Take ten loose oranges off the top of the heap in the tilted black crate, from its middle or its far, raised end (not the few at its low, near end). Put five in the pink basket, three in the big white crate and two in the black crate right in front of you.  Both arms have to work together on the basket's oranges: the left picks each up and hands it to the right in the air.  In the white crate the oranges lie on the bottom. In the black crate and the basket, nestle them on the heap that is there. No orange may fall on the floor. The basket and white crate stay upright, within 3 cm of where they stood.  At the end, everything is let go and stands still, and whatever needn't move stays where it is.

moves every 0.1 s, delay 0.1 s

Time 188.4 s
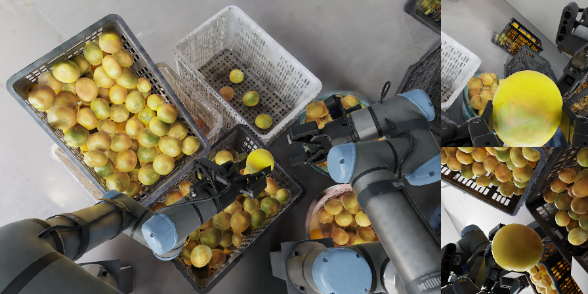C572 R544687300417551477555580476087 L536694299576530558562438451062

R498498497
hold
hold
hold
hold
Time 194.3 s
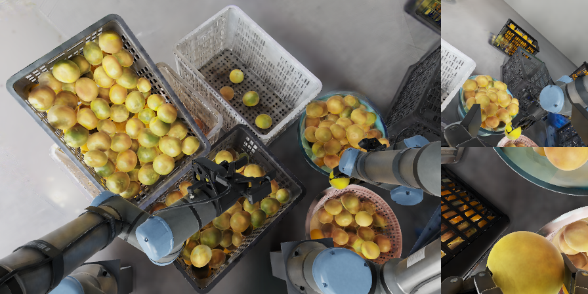C572 R627782299467594487593529478063 L536684296576530558561438451088

R555555439493499487490
R567569413490498484490
R551555418490498487490
R535542427491499491490
R523529443493499494490
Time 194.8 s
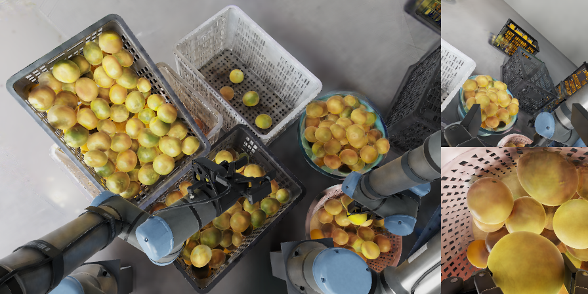C572 R650805269486596475597508478063 L536684296576530558561438451088

R512517463495500496490
R504508483497500498490
R500502495
hold
hold
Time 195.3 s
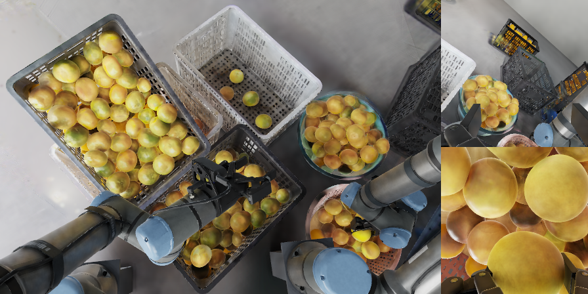C572 R653809260490595470597504478063 L536684296576530558561438451088

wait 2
L496501507500498502500
L485505528501492505500
L466510557503485510500
L443515584505478516500
L419521600505473522500
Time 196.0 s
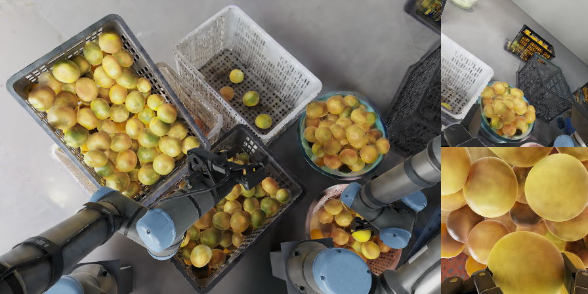C572 R653809260489595470597504478063 L526687312563536569575447460088

L396524606503469527500
L426516569502479518500
L412515565500478520500
L392516562497475524500
L402514555497477522500
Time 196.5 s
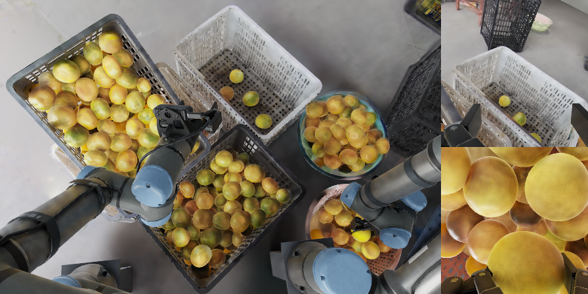C572 R653809260489595470597504478063 L483696349515548586598480494088

L398512541495478522500
L387511532492478524500
L399508528492480521500
L407506515491482519500
L408504507490482518500
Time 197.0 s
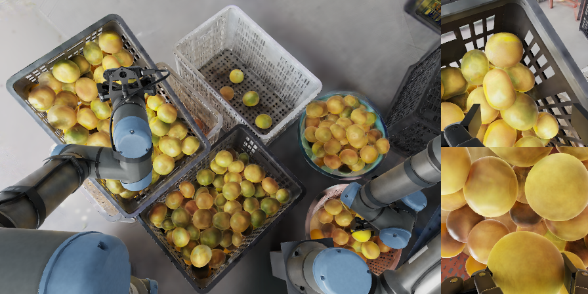C572 R653809260489595470597504478063 L442701363473555579596512524088

L384504504486479522500
L412501497488484517500
L446500496492490510500
L476499498497495505500
L494499500
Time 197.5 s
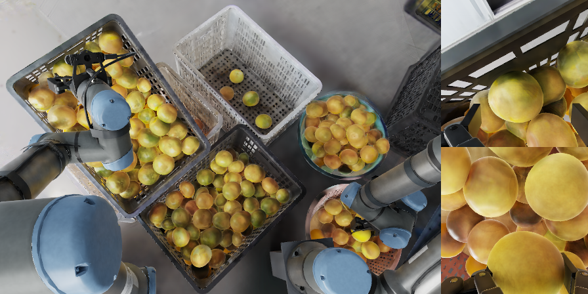C572 R653809260489595470597504478063 L405702363443556560582539542088

hold
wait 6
R500503500 L497502503
R500505500 L494505506
R500507500 L491507509
R501507500 L490507508
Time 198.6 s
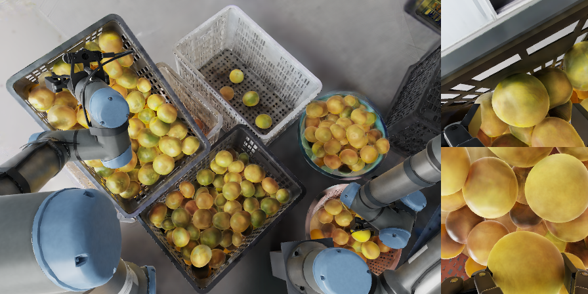C572 R653810260490595470597504478063 L404703365443555560582539542088

R501508500 L490507508
R501508500 L491508508
R500510500 L492508508
R500511500 L492507508
R500511500 L493506506
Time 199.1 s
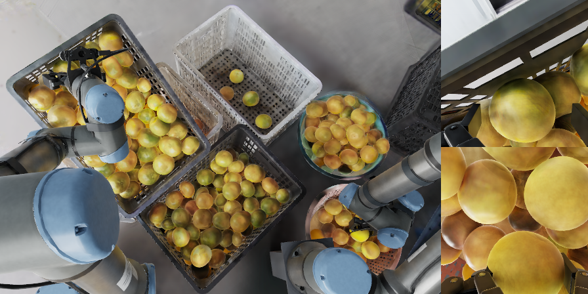C572 R653814260490595470597504478063 L400706369443555560582539542088

R500509500 L494505505
R500506500 L496503503
R500504500 L497502502
R500503500500500500518 L498501501500500499460
R500503500500500500518 L498501501500500499460
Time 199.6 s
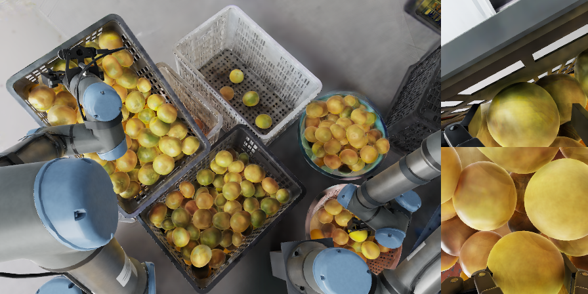C572 R653816260490595470597504478063 L399708370443555561582539542087

R499502499500500500518 L498501500500500499460
R500501500500500500514 L499499500501499500460
R499501499 L500499498500500500460
L501499498500499500460
L501499499500499500460
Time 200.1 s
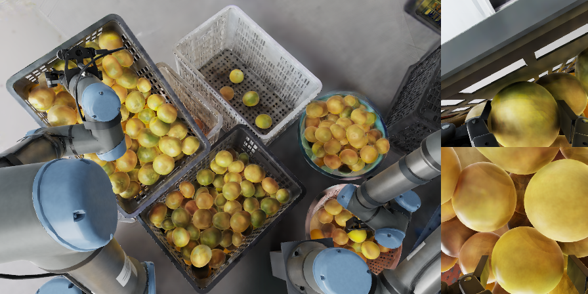C572 R653816260490595470597504478080 L399708370443556560582539542064

L501499499500500500460
R500498500 L503496496
R500495500 L506492493
R500493500 L508489490
R501492501 L509490490
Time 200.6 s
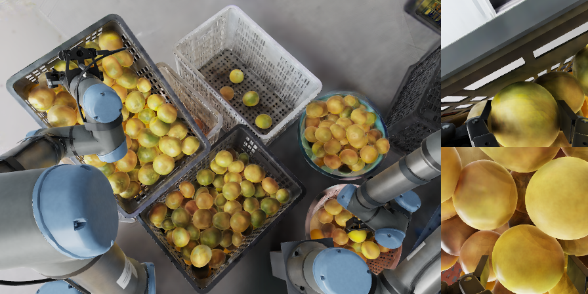C572 R653815260489595470597504478080 L400706368443556560582539541064

R501492501 L510490489
R501492501 L509490490
R501495500 L506493493
R501495500 L505494494
R501495500 L505494493
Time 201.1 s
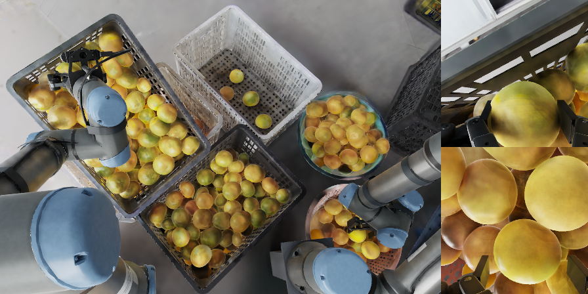C572 R653813260489595470597504478080 L404702364443556560582539541064

R501494501 L506493492
R501495501500500500507 L506494493
R501496500500500500507 L506495494
R501496500500500500507 L505494494
R501496500 L504495495
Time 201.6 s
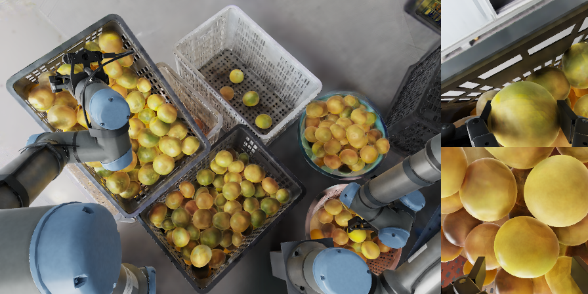C572 R653811260489595470597504478087 L406700362443556560582539541064

R501496501 L504495495
R500496500 L504496495
R501497500 L503496495
R501497500 L503497496
R501497501 L503497496
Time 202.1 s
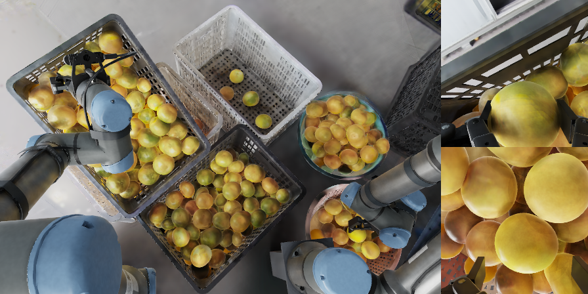C572 R653810259489595470597504478087 L408698360443556561582539541064

R501497502 L502497496
R501498501 L501497497
R501498501 L501498498
R501498501 L502498498
R501498501 L502498497
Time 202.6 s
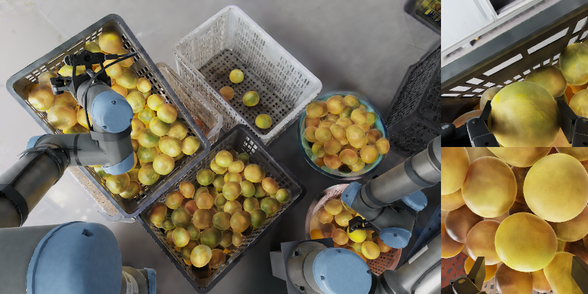C572 R653809260489595470597504478087 L409697359443556560582539541064

R500498500 L502498497
L502498497
L502498497
R500499500 L502498497
R500498500 L501498497
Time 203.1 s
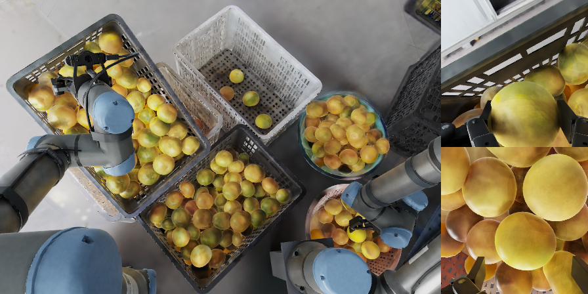C572 R653809260489595470597504478087 L409696358443556561582539541064

R500498500 L502498498
L501498497
R500499500 L502498497
L501498497
L501499499
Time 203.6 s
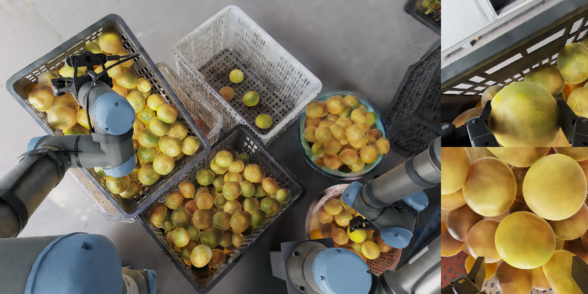C572 R653808260489595470597504478087 L410696358443556561582539541064

hold
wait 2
L507501501502501498490
L526504504505505494490
L556509507509511488490
L587513506511517482490
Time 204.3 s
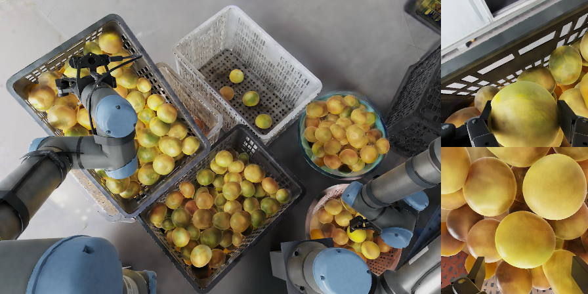C572 R653808260489595470597504478087 L418697359450556566587531539064

L613514501513522476490
L633511489513526472490
L646507472512530468490
L652502452509532467490
L597500462505522478490
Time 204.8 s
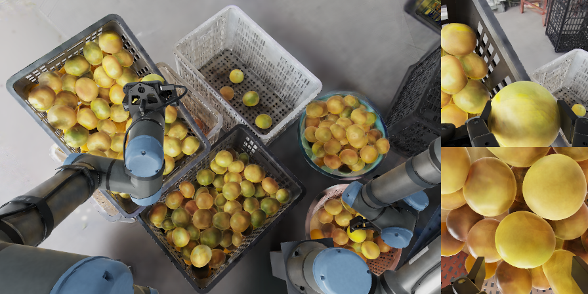C572 R653808260489595470597504478087 L482700349512550586598481497064

L594497450503522479490
L594493435501525477490
L585494440500522480490
L571492436498521482490
L565491429497521483490
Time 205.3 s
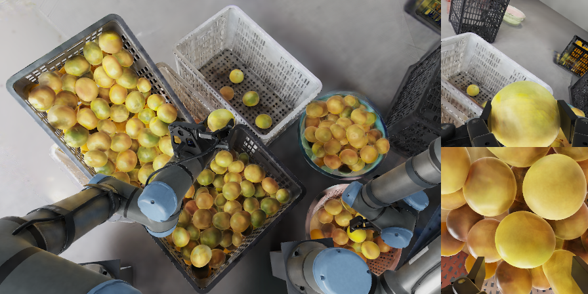C572 R653808260489595470597504478087 L513698328547541578585457471064

L576488408496527480490
L553490425496521485490
L530494451497513491490
L513498477499506496490
L503500494
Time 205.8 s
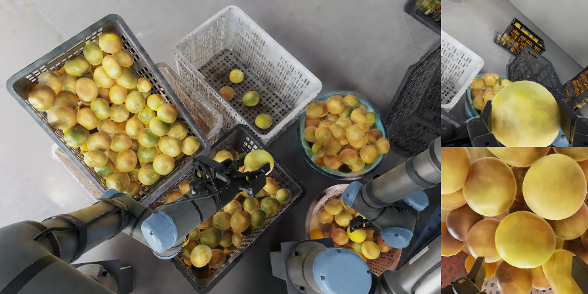C572 R653808260489595470597504478087 L536694298576530558562438451064

hold
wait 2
R498498505501500501500
R493491518503500502500
R484481538505500505500
R474469558507501507500
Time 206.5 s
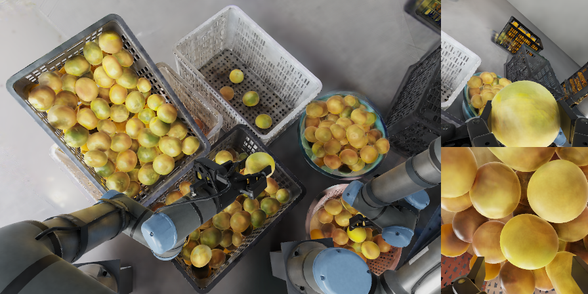C572 R651805265487595473597507478087 L536694298576530558562439451064

R460457572509501511500
R446443581510501513500
R430430583510501517500
R416416579508501519500
R402404569507501522500
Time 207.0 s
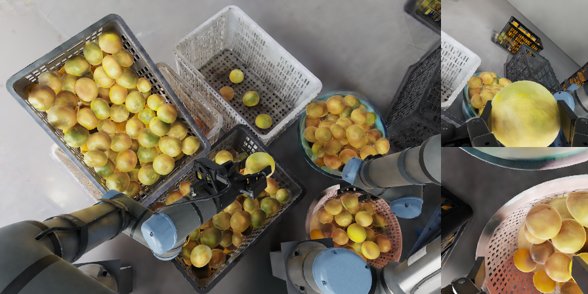C572 R621774302462592487591535478087 L536694298576530558562439451064

R434435541504500514500
R429430531503500515500
R418418521500499517500
R427425519501499515500
R428424506499498516500
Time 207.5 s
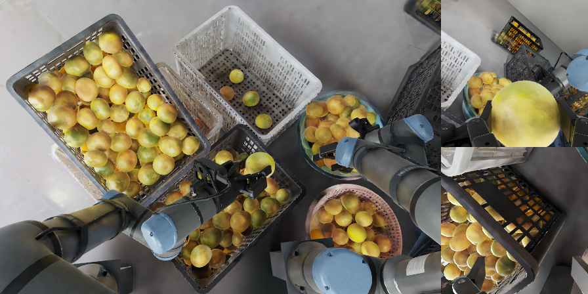C572 R588741315442580489580556480087 L536694298576530558562439451064

R425418495497498517500
R402388485495497523500
R416397474494497520500
R431409468494496518500
R446424467494496514500
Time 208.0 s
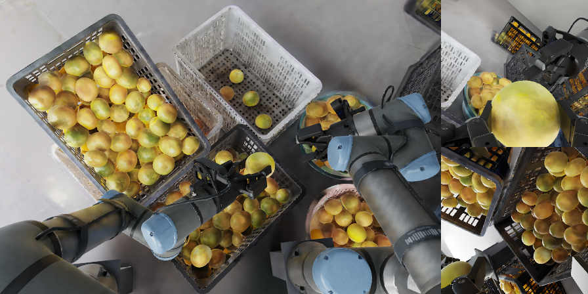C572 R554702307422560482563575478087 L536694298576530558562439451064

R462444472495497511500
R478465482497498507500
R491485492499499503500
R498496498
hold
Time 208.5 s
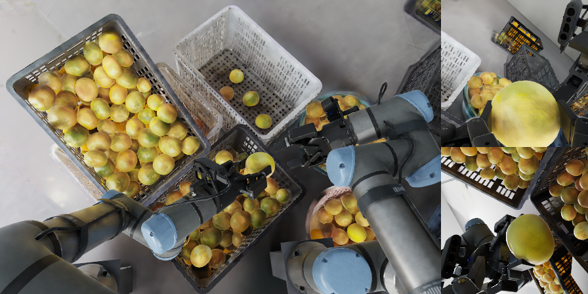C572 R544687299417551477555580476087 L536694298576530558562439451064

hold
hold
R497505500 L501499500
R495509500 L502499501
R493514499 L503498501
R493514499 L504498501
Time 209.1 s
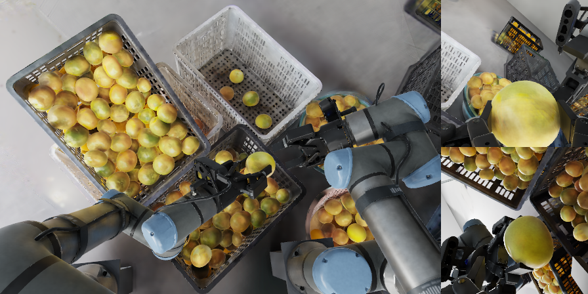C572 R543689299417551477555580477087 L537693299576530558562439451064

R492512498 L504498500
R491510497 L504498500
R490508496 L507496501
R490507496 L509495502
R492505497 L509495502
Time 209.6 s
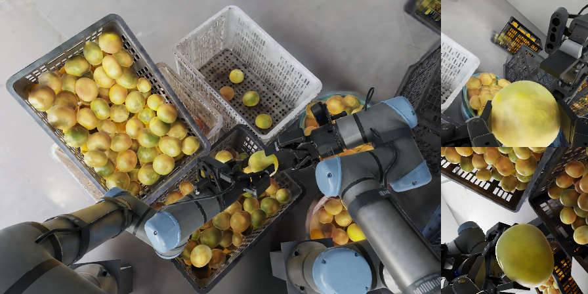C572 R539693298417551477555580477087 L539692299576530558562439451064

R493504498 L507496501
R496504498 L505497501
R497503499 L503498500
R499502499499500500460 L502499500
R498501499499500500460
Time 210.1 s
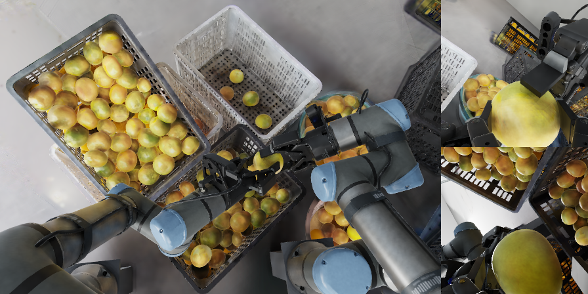C572 R537694298417551477555580477087 L541691300576530558562439451064

R499501499499500500460
R499501499500500500460
R501502499499500500460
R501502499500500500460 L501498500
R501502499499500500460 L501498499
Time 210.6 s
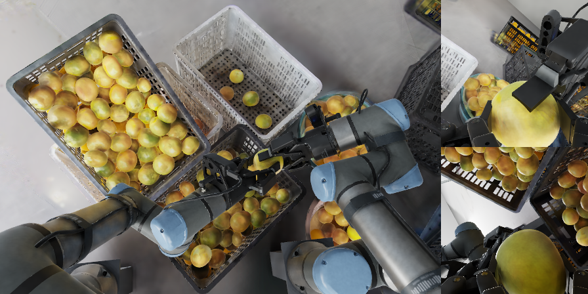C572 R536694298417550477555580476060 L541691300576531558562439451063

R501502499500500499460 L501498500
R501502499 L500498499500500499525
R501502499 L500498499500500499525
R501502499 L499498499500500500525
R500502500 L499500499500500500519
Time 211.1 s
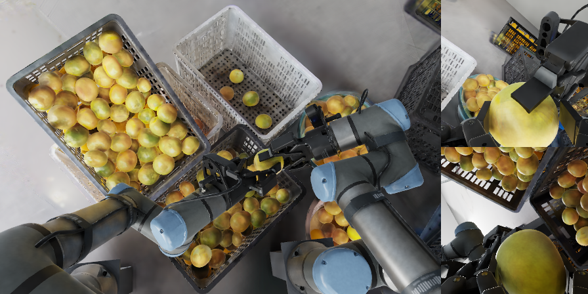C572 R537694298417551477555580477059 L541690300576530558562438451084

R502497500 L496499498499500501507
R505493501 L494497496
R508489502 L492495494
R508488503 L491495494
R507488503 L491494494
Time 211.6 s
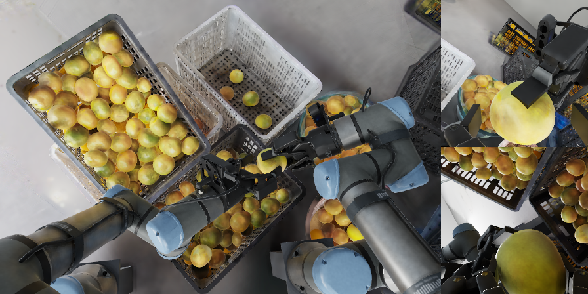C572 R539692298417551476556580476059 L539687298576530558561438451088

R507488503 L491494495
R507488503 L492494495
R508488503 L491495495
R505492501 L494498496
R502496501 L496501498
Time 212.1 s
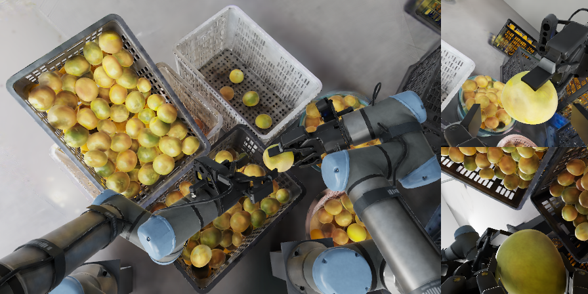C572 R542687299417551477556580476059 L536683295576530558562438451088

L499504500
L499504500
L499504501
L499504501
L499504500
L499503500
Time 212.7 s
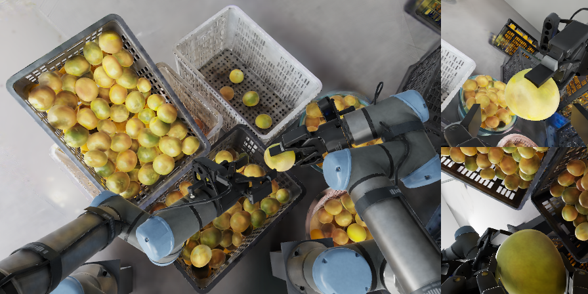C572 R542687299417551477556580476059 L536684295576531558562438451088

hold
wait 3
R504506503500501499490
R514521513499504495490
R530545527498508490490
R548569538497512484490
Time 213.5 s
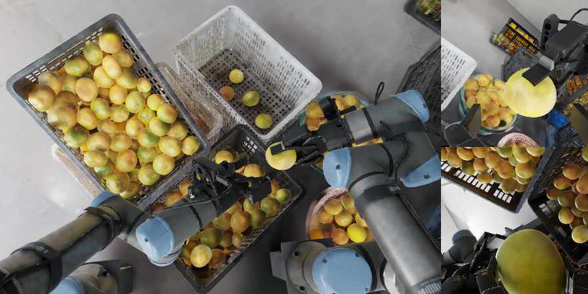C572 R546693303419555480559577473059 L536684296576531558562438451088

R568589541496515480490
R587604537494518476490
R603615527492520474490
R570576513494514483490
R577578500493514483490
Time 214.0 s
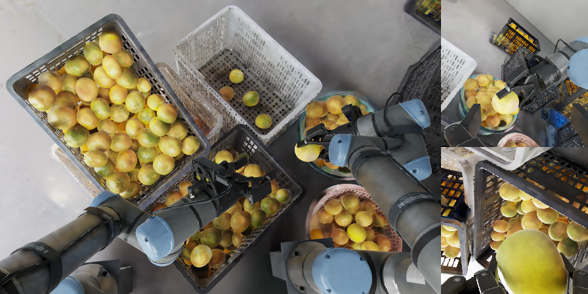C572 R584738318439579493571550450059 L536684296576531558562438451088

R589586488492516480490
R580578487492515482490
R576572474492515483490
R578573461490516483490
R570566463491514485490
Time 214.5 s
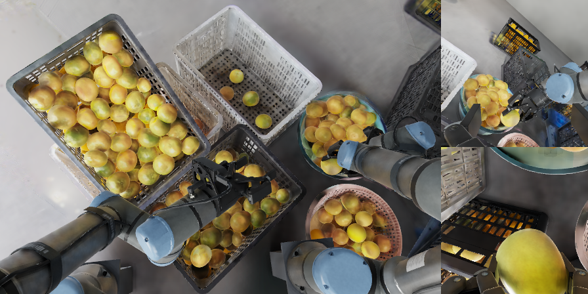C572 R618770310460592494567524430059 L536684296576531558562438451088

R559556458491512486490
R555551452491512486490
R565563435488515484490
R546545446491512488490
R526527464495507493490
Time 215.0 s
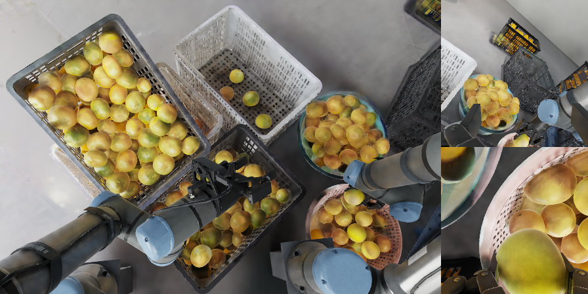C572 R643794288479597486554500416059 L536684296576531558562438451088

R511511482498503497490
R502503495
hold
hold
hold
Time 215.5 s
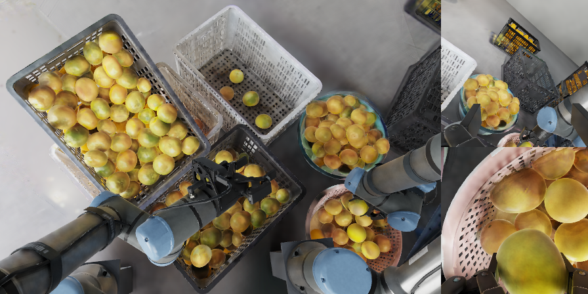C572 R646797284481597485552497415059 L536684296576531558562439451088

hold
L498502504501499501500
L492509516502497506500
L483520533504494513500
L472530549505491520500
L461539560505489526500
L449546564504489531500
L439550565502490536500
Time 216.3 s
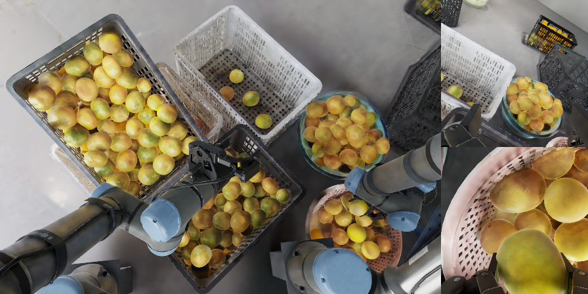C572 R646797284481597485552497415059 L522698316555547569584465458088

L431552560500492539500
L426550554497495541500
L423548544494497540500
L424542535492499537500
L430535526491500533500
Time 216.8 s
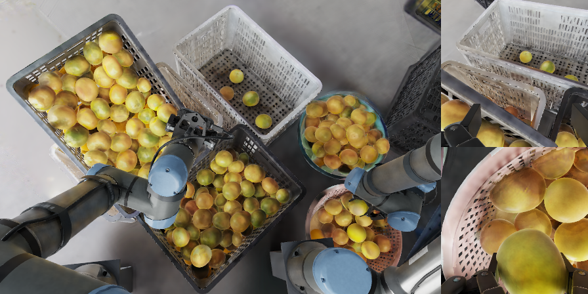C572 R646797284481597485552497415059 L490720339512572569592519465088

L440527518491501528500
L454519512492501522500
L471512506495501514500
L487505503497501506500
L497501501
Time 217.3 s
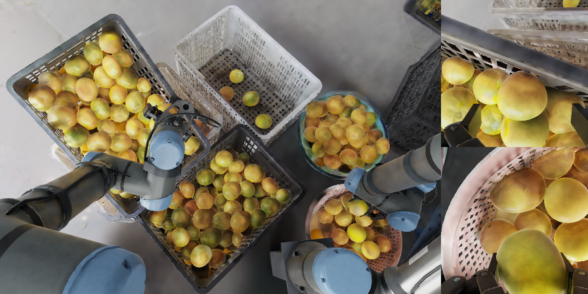C572 R646797284481597485552497415059 L471729344489579561581542460088

hold
L501498501
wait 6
R501505500 L499503503
R501510499 L499506505501499500500
R502514500 L499509507
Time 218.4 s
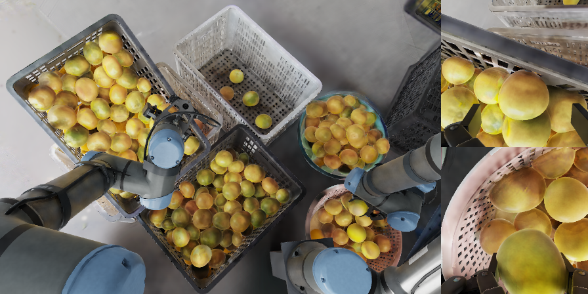C572 R646799283481597485552497415059 L471729345490579561581542460088

R502514500 L498509506
R502514501 L499509506
R502514501 L498509506
R501513501 L498509507
R501514501 L498509507
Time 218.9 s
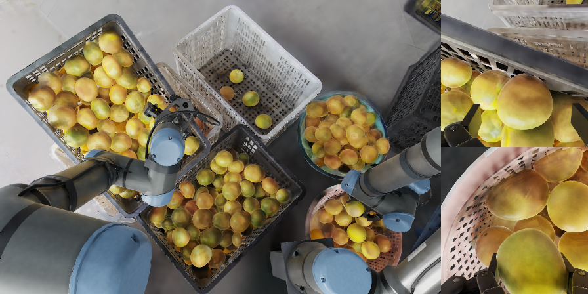C572 R646806283481597485552497415059 L470733348489578561582542461088

R501513500 L498510507
R501513501 L498511507
R501510501 L498510506
R501508501 L498508505
R501505501 L499505503
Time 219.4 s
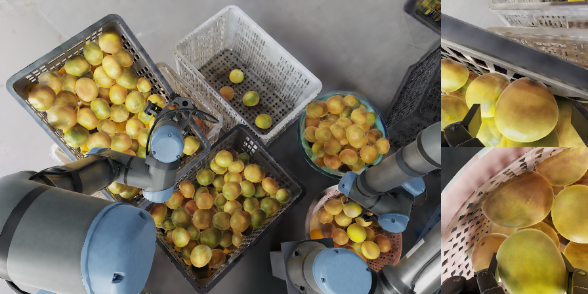C572 R647810283481597485552497415059 L470737351489578561582542461088

R501503501 L499504503
R501502501500500499518 L499503502500500500460
R501501501500500499518 L499503501500500500460
R501501501500501499518 L499502500500500500460
R500500500500501500515 L499502500499500500460
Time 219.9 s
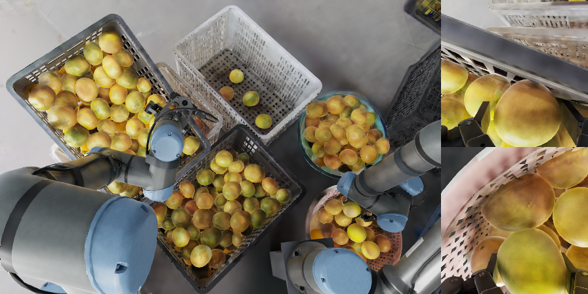C572 R647811283482597485552496415076 L470737352489578562582542461060

L498502500499499500460
L498502499499499500460
L498502499500499500460
L499502499500500500460
R500497501 L499497496
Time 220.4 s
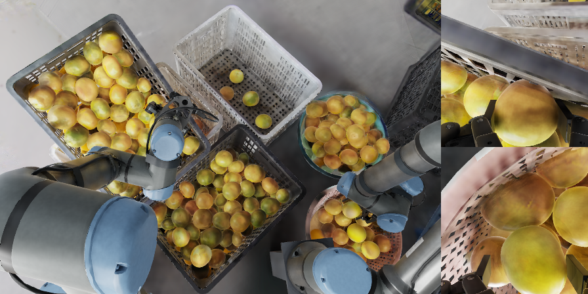C572 R647811283482597485552496414077 L470737352489578561582542461059

R500493501 L500493492
R500490501 L501489489
R500490501 L502488489
R500490501 L501488489
R500490501 L501488489
